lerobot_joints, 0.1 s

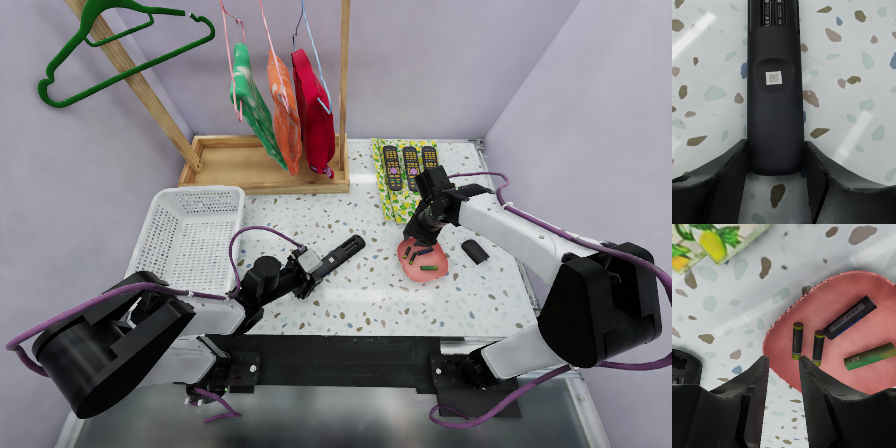R joints 17 100 69 -44 7 47, 327 -192 66, 27 -4 -96, -50 -86 -11, 24. L joints -35 91 11 52 15 8, 238 86 19, 54 -71 -45, -79 -61 1, 47. Camera 29 26 703, 47 0 -88, 1 -100 0
{"right_j1.pos": 17.4, "right_j2.pos": 100.1, "right_j3.pos": 68.6, "right_j4.pos": -43.9, "right_j5.pos": 7.3, "right_j6.pos": 47.3, "right_grip.pos": 28, "left_j1.pos": -35.1, "left_j2.pos": 90.7, "left_j3.pos": 10.6, "left_j4.pos": 52.2, "left_j5.pos": 15.1, "left_j6.pos": 8.5, "left_grip.pos": 54}

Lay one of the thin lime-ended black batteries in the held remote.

{"right_j1.pos": 18.2, "right_j2.pos": 100.0, "right_j3.pos": 69.1, "right_j4.pos": -43.6, "right_j5.pos": 9.5, "right_j6.pos": 48.1, "right_grip.pos": 27, "left_j1.pos": -35.1, "left_j2.pos": 90.7, "left_j3.pos": 10.6, "left_j4.pos": 52.2, "left_j5.pos": 15.1, "left_j6.pos": 8.5, "left_grip.pos": 1}
